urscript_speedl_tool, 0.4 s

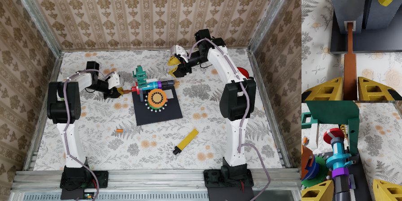R 72 759 603, -86 51 -1, -1 -1 100, 43. L -174 924 586, 73 67 13, 17 1 -99, 14. Camera 965, -2 87 50, 100 2 0

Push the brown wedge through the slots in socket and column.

speedl(in_tool([0.000, 0.000, 0.000, 0.00, 0.00, 0.00]), a=5) # right
rq_move(135) # right
speedl(in_tool([0.015, 0.000, 0.016, 0.00, 0.00, 0.00]), a=5) # left
rq_move(227) # left
